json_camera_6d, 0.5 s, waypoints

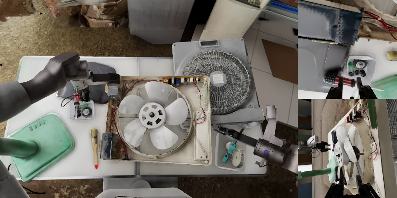R 248 108 757, -78 -31 54, 44 34 83, 26. L -268 -14 903, -11 33 94, 15 94 -31, 28. Camera 979, 4 -30 -95
{"right": {"position": [0.248, 0.108, 0.757], "rotation": [0.439, -0.889, 0.128, 0.437, 0.336, 0.834], "gripper": 0.026}, "left": {"position": [-0.268, -0.014, 0.903], "rotation": [0.982, -0.110, 0.153, 0.153, 0.937, -0.313], "gripper": 0.028}}

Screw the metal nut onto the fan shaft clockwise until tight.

{"right": {"position": [0.248, 0.108, 0.758], "rotation": [0.439, -0.889, 0.129, 0.438, 0.337, 0.834], "gripper": 0.025}, "left": {"position": [-0.289, 0.043, 0.934], "rotation": [0.996, 0.021, 0.088, 0.006, 0.956, -0.292], "gripper": 0.028}}
